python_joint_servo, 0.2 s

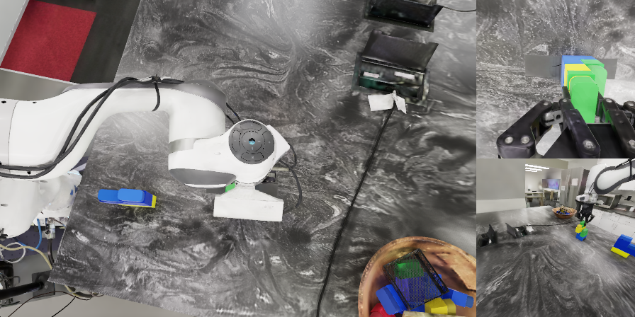R joints -12 -1 2 -115 0 114 -85, 539 -95 130, -1 0 -100, -96 28 1, 31. Camera 496 -231 961, 4 22 -97, 98 -20 0
arm.servo_j([-0.207, -0.020, 0.034, -2.009, 0.004, 1.984, -1.491])
arm.gripper.move(0.031)

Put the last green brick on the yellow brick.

arm.gripper.move(0.054)
